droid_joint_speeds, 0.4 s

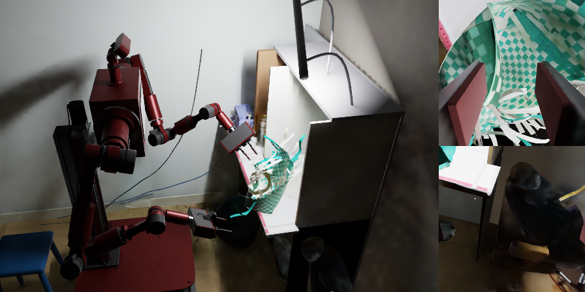R joints 74 -67 -81 -126 17 44 -8, 389 -418 114, 92 0 -39, 11 -96 27, 92. L joints -104 -119 125 -101 4 77 -119, 576 -14 160, 55 -59 -59, 79 13 60, 34. Camera 208 -1553 1291, 11 82 -56, 99 -14 0

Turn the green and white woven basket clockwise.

[0.00, 0.00, 0.00, 0.00, 0.00, 0.00, 0.00, 0.00, 0.03, 0.00, 0.02, -0.02, 0.02, 0.00, 0.00, 0.63]
